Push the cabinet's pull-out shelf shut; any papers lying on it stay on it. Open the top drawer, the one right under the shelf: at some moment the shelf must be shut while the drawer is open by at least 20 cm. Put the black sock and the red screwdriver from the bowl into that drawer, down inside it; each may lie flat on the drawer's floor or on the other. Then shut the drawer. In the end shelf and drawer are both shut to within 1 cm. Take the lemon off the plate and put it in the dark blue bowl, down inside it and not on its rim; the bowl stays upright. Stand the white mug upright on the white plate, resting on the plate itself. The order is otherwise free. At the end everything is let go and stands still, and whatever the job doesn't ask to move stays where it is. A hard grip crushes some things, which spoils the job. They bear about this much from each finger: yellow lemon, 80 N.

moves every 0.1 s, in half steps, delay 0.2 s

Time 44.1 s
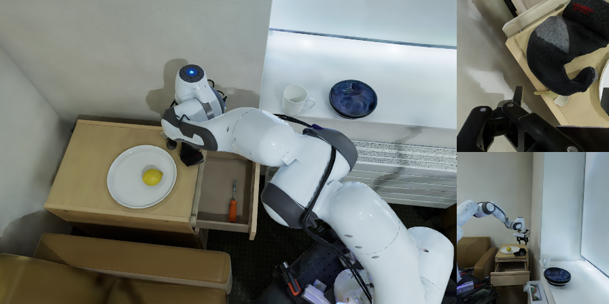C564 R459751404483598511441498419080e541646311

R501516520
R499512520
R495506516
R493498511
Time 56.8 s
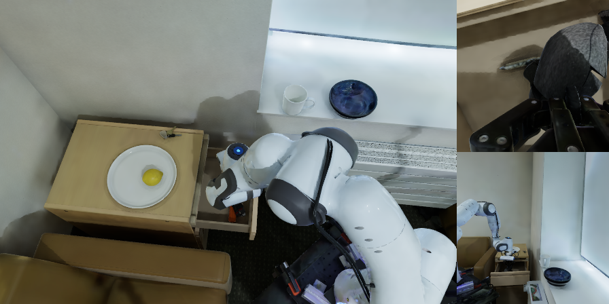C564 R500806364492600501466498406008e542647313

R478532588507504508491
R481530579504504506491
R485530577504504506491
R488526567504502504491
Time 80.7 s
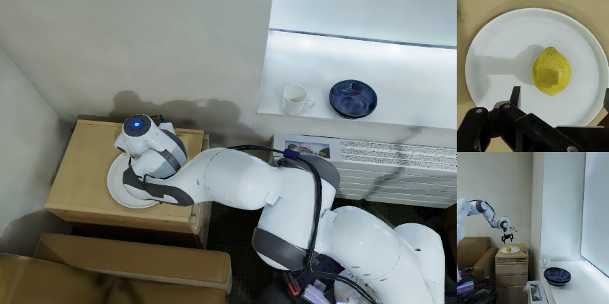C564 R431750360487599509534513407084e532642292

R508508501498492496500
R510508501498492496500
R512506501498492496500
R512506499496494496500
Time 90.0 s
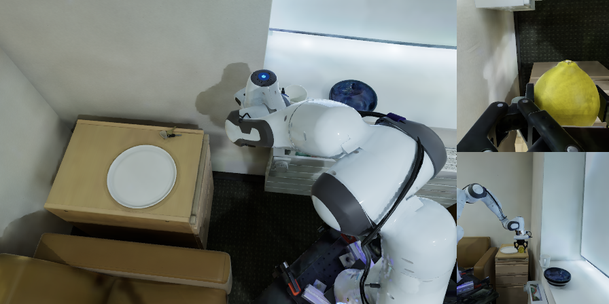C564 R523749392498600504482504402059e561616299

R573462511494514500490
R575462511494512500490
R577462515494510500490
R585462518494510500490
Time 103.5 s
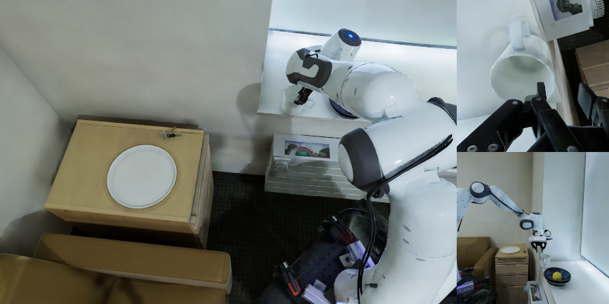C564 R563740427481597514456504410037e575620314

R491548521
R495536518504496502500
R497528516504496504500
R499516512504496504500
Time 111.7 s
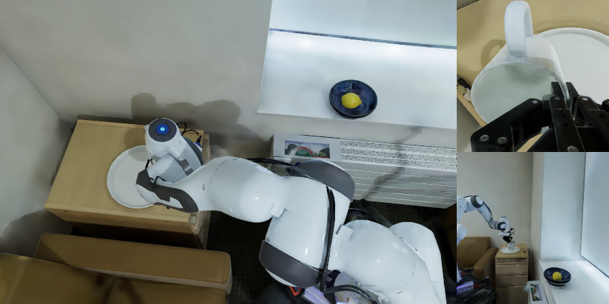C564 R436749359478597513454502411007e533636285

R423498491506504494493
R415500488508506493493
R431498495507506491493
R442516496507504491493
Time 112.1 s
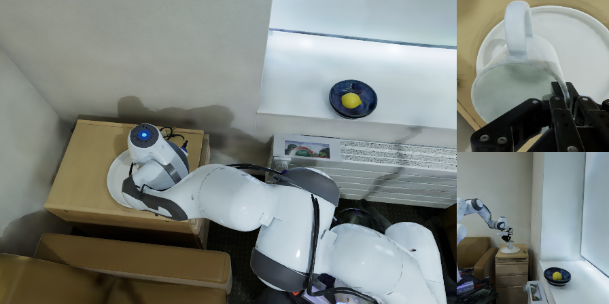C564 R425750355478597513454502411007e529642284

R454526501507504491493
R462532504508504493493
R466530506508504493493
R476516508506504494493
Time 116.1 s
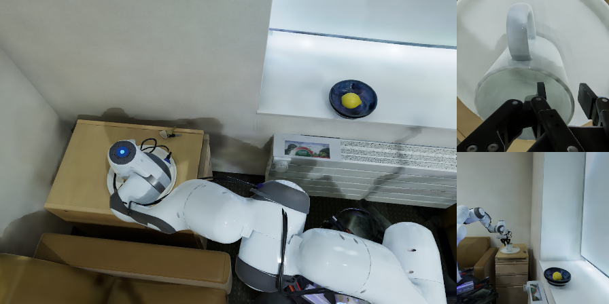C564 R416762354482597516452506412037e522658285

hold
hold
hold
hold
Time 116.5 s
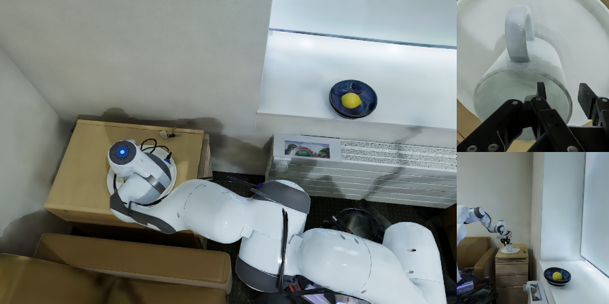C564 R416762354482597516453505412037e523656284

hold
R502480498
R506458496
R519424489502500500540
R531396482502500500540
R551382477502500498540
R566380474500502496536
R570398473500502496528
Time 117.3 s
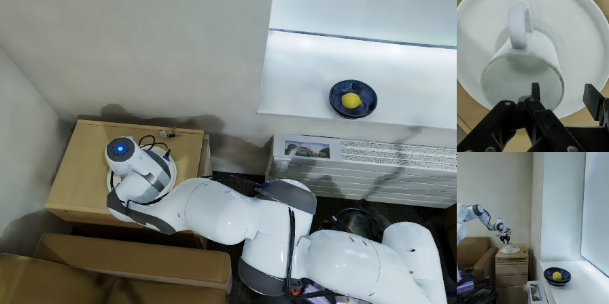C564 R418747352480597517453506412060e526646281

R569416477498502496520
R553450484500500496511
R538476494
R522492501
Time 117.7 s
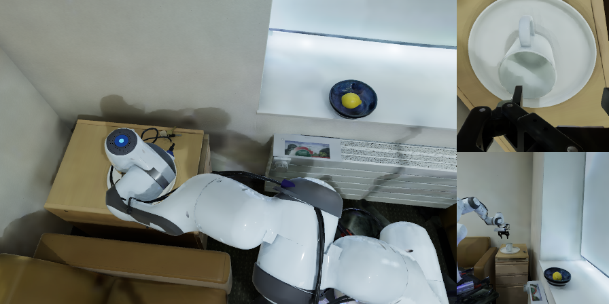C564 R425735348480597516453505412084e531635277

R512498505
R505498510
R501496510
R499494508
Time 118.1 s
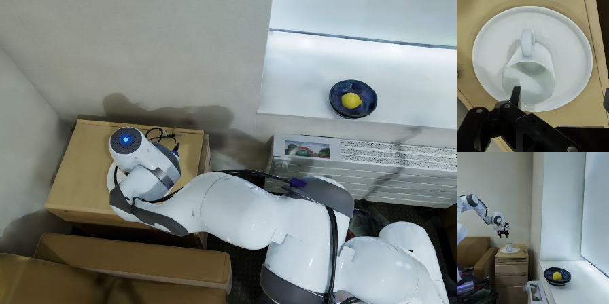C564 R427735348482597516453505412084e533632276

R496496504
R496498502
R496498500
R496498500
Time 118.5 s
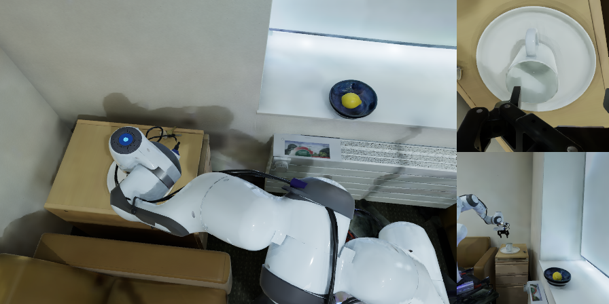C564 R427734348482597517453506412084e533632276

R496500502
R496500502
R496500502
R496500502
R496500502
R496500502
R496500502
R496500502
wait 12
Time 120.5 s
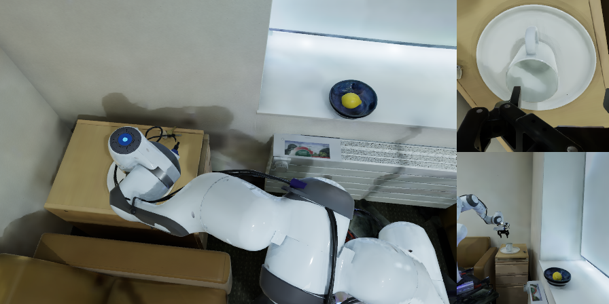C564 R427734349482597517453506412084e533632276

hold
hold
hold
hold
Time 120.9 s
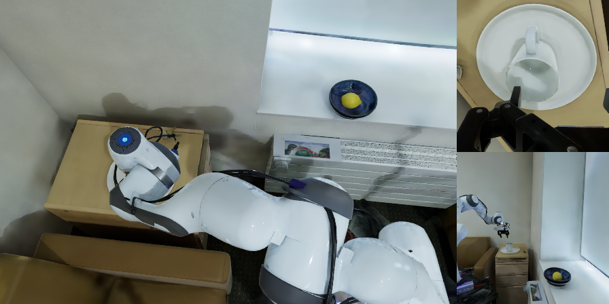C564 R427734349482597517453506412084e533633276

done
